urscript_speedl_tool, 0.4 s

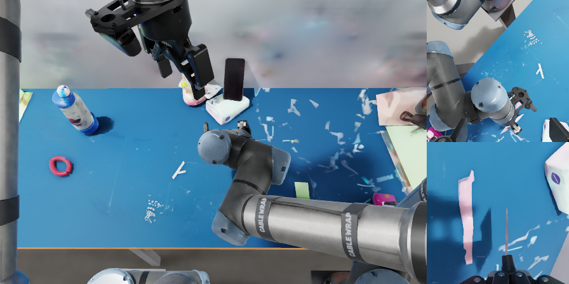R 109 820 459, 37 79 49, -10 -49 87, 2. L -57 420 347, 12 98 -15, -68 19 71, 88. Camera 913, -1 87 49, 100 1 0

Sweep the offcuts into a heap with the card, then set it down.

speedl(in_tool([0.000, -0.001, 0.001, 0.01, -0.01, 0.00]), a=5) # right
rq_move(254) # right
speedl(in_tool([0.000, 0.000, 0.000, 0.00, 0.00, 0.00]), a=5) # left
rq_move(0) # left
